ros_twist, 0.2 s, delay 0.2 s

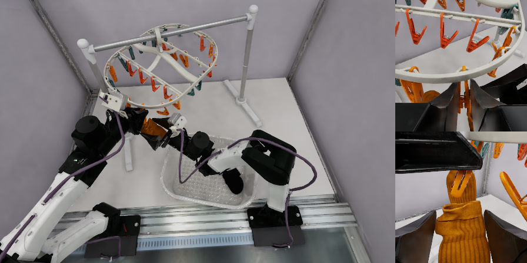R 274 136 270, 49 80 36, 85 -52 1, 61. L 288 149 345, 86 -51 -1, -51 -86 -1, 14. Camera -174 -26 881, 56 -1 -83, -5 -100 -3

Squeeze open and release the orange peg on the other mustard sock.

right_twist: {linear: {x: -0.002, y: -0.001, z: 0.001}, angular: {x: 0.00, y: 0.00, z: 0.00}}
right_gripper: {position: 0.022}
left_twist: {linear: {x: -0.001, y: 0.000, z: -0.001}, angular: {x: 0.00, y: 0.02, z: 0.00}}
left_gripper: {position: 0.000}
